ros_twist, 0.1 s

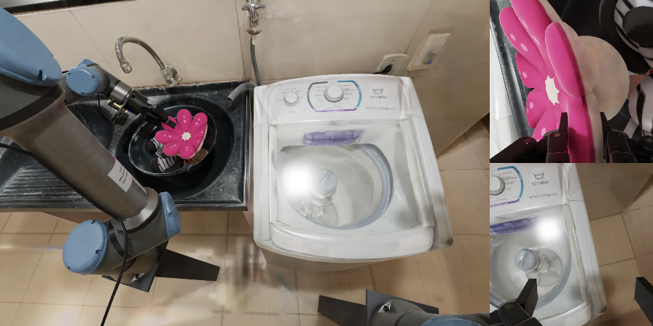R 374 -435 413, 45 0 -89, 1 -100 0, 87. L 455 419 78, -5 -68 -73, 7 73 -68, 27. Camera 30 -65 716, 44 23 -87, 25 -96 -12

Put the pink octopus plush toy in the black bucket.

right_twist: {linear: {x: 0.000, y: 0.000, z: 0.000}, angular: {x: 0.00, y: 0.00, z: 0.00}}
right_gripper: {position: 0.087}
left_twist: {linear: {x: 0.002, y: -0.005, z: -0.003}, angular: {x: -0.03, y: 0.02, z: 0.01}}
left_gripper: {position: 0.000}
